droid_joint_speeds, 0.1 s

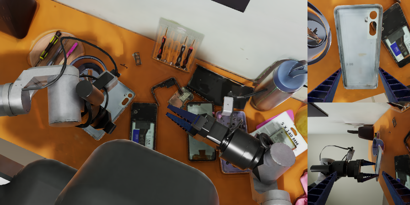R joints -18 -28 29 -69 -133 66 -118, 305 7 142, 18 98 0, 0 0 -100, 102. L joints -19 56 -42 -130 44 83 43, 226 185 59, 10 -12 -99, -25 -96 10, 80. Camera 119 -25 1105, 19 8 -98, 39 -92 0

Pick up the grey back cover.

[0.00, 0.00, 0.00, 0.00, 0.00, 0.00, 0.00, 0.00, 0.14, 0.25, 0.54, 0.47, 1.43, -0.69, 0.87, 0.40]
